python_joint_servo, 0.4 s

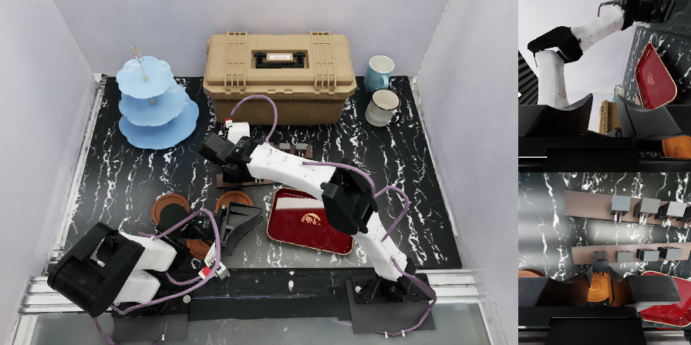R joints 57 130 113 -53 28 50, 326 79 70, 56 -2 -83, 0 -100 3, 30. L joints -33 78 5 81 66 82, 146 39 177, -16 -99 6, -2 -6 -100, 48. Camera -164 50 946, 49 -3 -87, -5 -100 0
right.servo_j([1.000, 2.275, 1.964, -0.927, 0.493, 0.879])
right.gripper.move(0.030)
left.servo_j([-0.573, 1.362, 0.084, 1.409, 1.150, 1.435])
left.gripper.move(0.048)

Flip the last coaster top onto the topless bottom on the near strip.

right.servo_j([0.987, 2.307, 1.958, -0.875, 0.508, 0.892])
right.gripper.move(0.019)
left.gripper.move(0.049)
